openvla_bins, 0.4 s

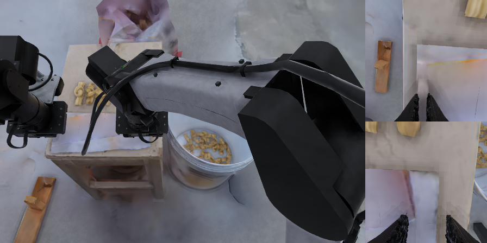R -86 16 592, -8 28 96, 100 -1 8, 36. L -287 16 576, -9 28 96, 100 -1 9, 8. Camera 553, 7 -47 -88

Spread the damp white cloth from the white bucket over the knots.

128 128 128 128 128 128 98 128 128 128 128 128 128 0
